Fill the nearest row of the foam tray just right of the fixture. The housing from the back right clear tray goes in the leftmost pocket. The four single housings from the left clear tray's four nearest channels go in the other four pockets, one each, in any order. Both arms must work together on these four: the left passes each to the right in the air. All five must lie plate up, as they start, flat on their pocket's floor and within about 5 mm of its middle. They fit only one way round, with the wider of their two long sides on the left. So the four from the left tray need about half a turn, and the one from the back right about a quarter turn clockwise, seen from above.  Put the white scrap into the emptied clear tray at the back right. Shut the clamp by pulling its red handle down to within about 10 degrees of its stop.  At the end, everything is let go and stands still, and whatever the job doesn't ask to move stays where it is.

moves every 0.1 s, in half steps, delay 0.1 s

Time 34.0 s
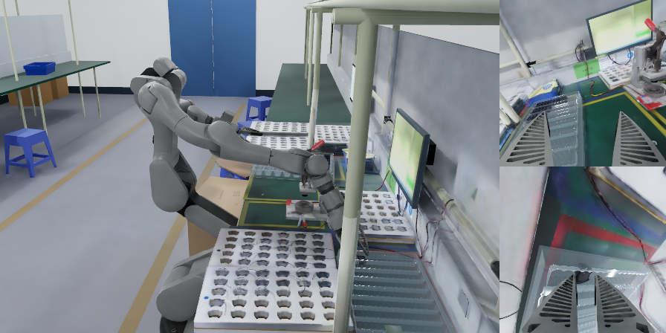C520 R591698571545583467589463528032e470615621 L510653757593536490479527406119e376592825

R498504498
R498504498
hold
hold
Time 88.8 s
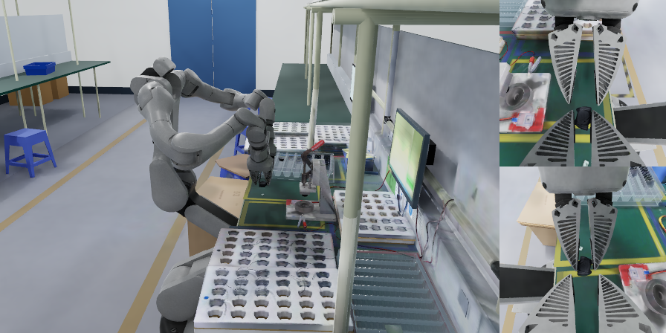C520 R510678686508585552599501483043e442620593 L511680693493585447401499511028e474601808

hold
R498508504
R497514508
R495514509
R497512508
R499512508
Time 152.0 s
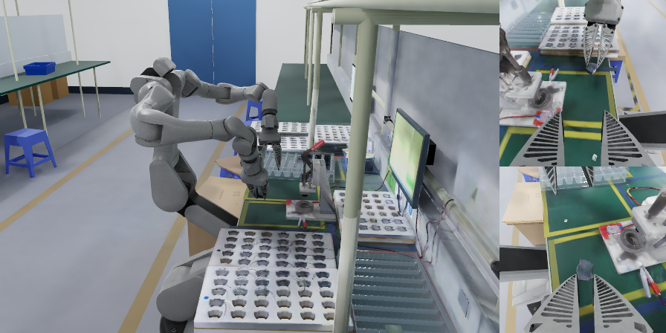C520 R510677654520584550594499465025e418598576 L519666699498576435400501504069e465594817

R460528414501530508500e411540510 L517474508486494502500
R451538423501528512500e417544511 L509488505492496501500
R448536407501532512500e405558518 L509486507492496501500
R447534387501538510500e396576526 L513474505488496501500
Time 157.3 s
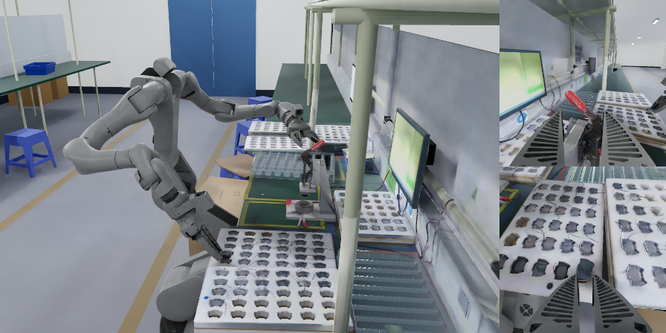C520 R472689559556583501502500400025e359626604 L559632680523518404403500476069e466615808

R500510500
R500508500
R500508498
R500506498e498494496
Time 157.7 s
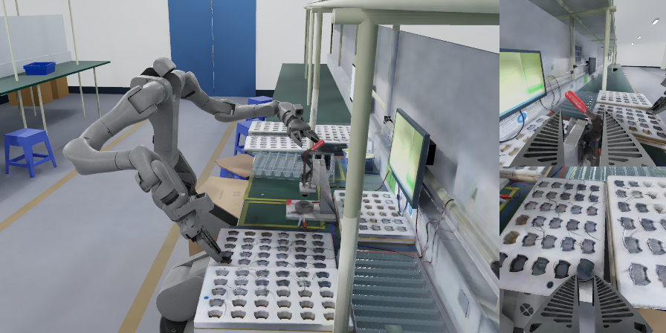C520 R472690559556583501502500400025e359626604 L559632680523518404403500476069e466615808

Re497492494
hold
hold
R502498498502500500520
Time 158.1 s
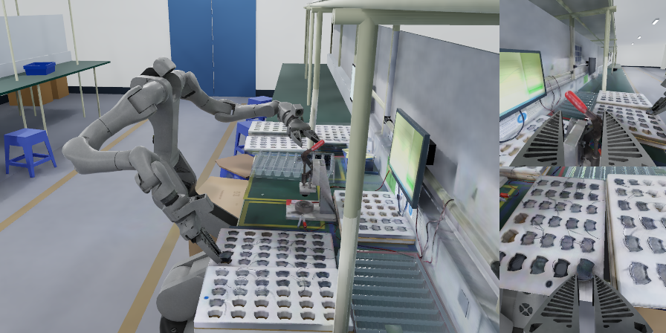C520 R472691559556583501502500400025e358625604 L559632680523518404403500476069e466615808

R502498498502500500520
R502498500500498500512
hold
hold
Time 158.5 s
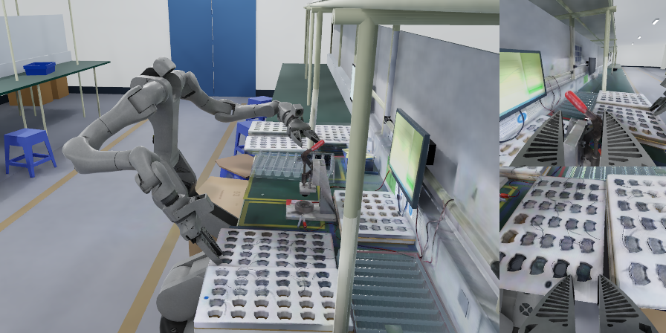C520 R472691559556583501503500400043e359625603 L559632680523518404403500476069e466615808

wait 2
R500478500
R498458500
R492446505
R490438505
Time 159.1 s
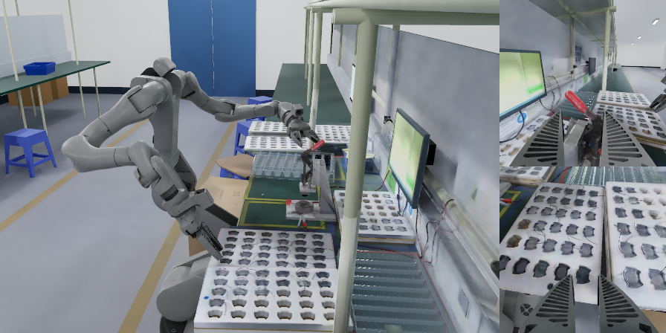C520 R472685558556583501503500400043e359623602 L559632680523518404403500476069e466615808

R492464505
R495494507
R496504504
R496502502
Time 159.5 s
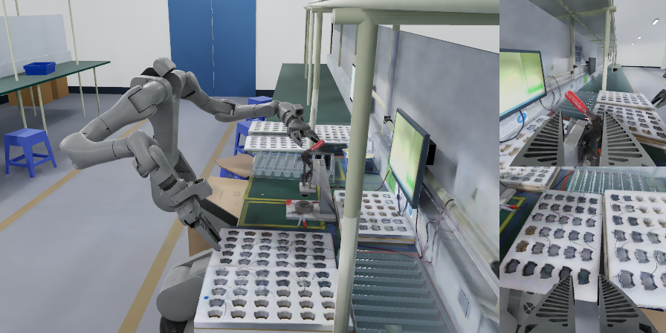C520 R471678559556583501503500400043e359621600 L559632680523518404403500476069e466615808

R496502502
R498502502
hold
hold
hold
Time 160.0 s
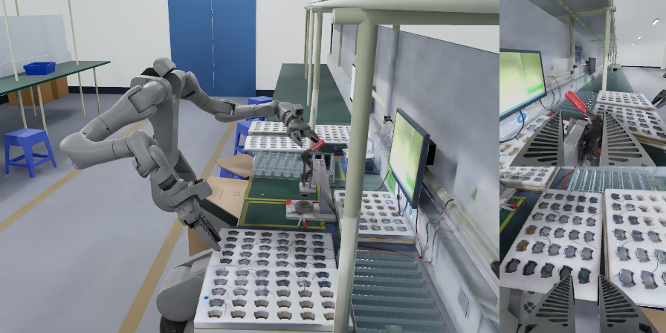C520 R471678559556583502503500400043e359621600 L559632680523518404403500476069e466615808

R513500527500496500495
R526500555500490500495
R534500567500486500494
R522500540498492500494
R522500540498492502494
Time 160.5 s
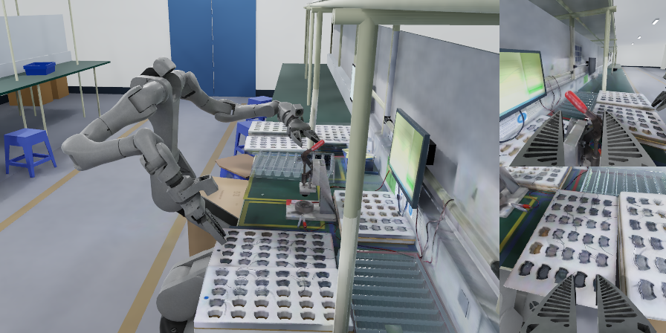C520 R475678569555583505509500400035e360622600 L559632680523518404403500476069e466615808

R528500555498488502494e514494484
R535498565498486500494e516492482
R519502540498492502494
R519502540500492502494
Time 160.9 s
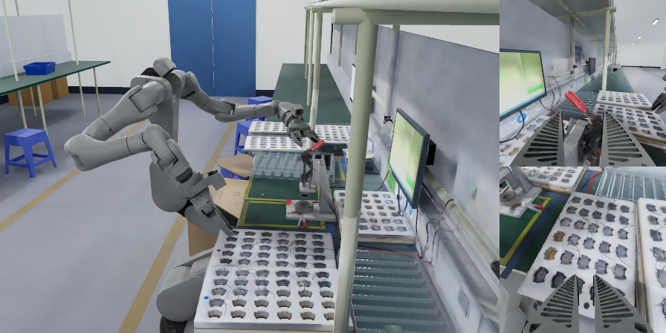C520 R480678579554584509517499401025e363622597 L559632680523518404403500476069e466615808

R528500555500488500500
R535498565498486500500
R524496540498492500500e518488482
R526494537498492500500e520484478
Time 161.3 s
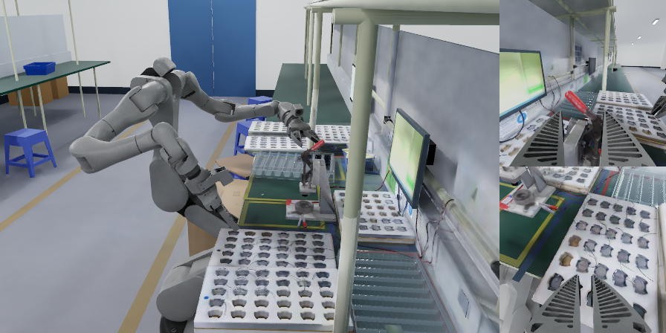C520 R485679590552584513524500403020e368623595 L559632680523518404403500476069e466615808

R530500549496488500500
R533500563498486500500
R524494538498492500500
R526494537498492500500e528484479
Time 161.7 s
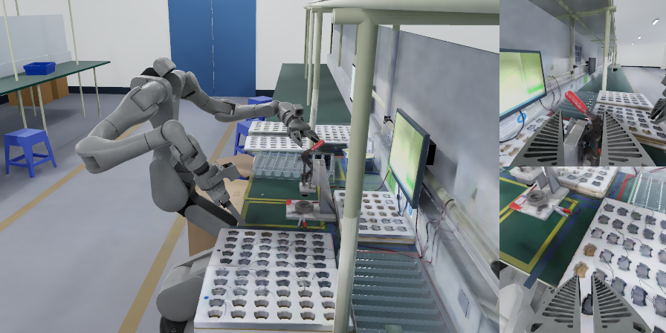C520 R490679601550585516531500405020e374622591 L559632680523518404403500476069e466615808

R530498555498488500500e537480474
R537500558498486500500
R528494535498492498500
R526492533498494498500
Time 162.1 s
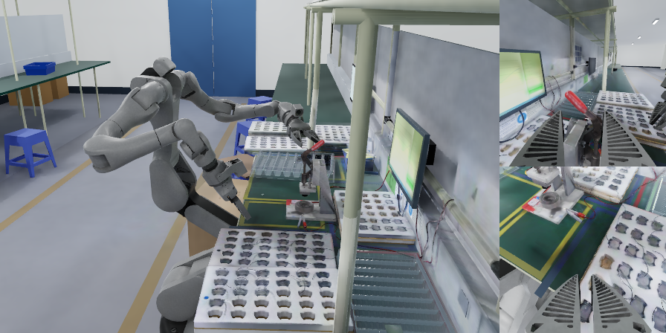C520 R495679611548586520538500408020e381620588 L559632680523518404403500476069e466615808

R524500558498490500500e538476478
R533494563498488498500e545462471
R522500534498492498500
R520498536498494498500
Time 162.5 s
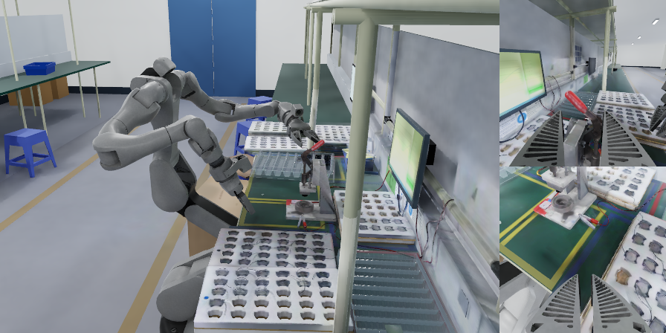C520 R498680622546586522544500410020e389616584 L559632680523518404403500476069e466615808

R518504556498492500500e536466480
R527496563498490496500e544452475
R518500536498494498500
R515500541498494498500
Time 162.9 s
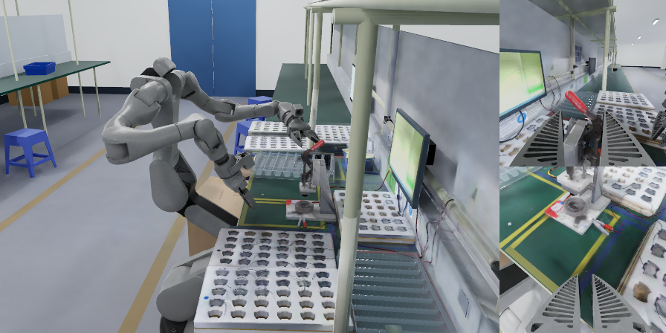C520 R500681633544587524549500413020e395610581 L559632680523518404403500476069e466615808

R517502559498492498500
R522498568498490498500
R522494540498494496500e541470489
R524494536498494496500e546492495
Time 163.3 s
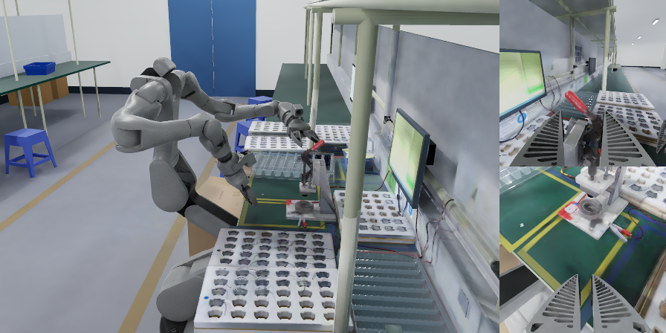C520 R501683645541587527554501416020e403603578 L559632680523518404403500476069e466615808

R528490557500492496500
R552472567499490490500
R552466555499492488500e565578527
R548466567499488490500e572580536
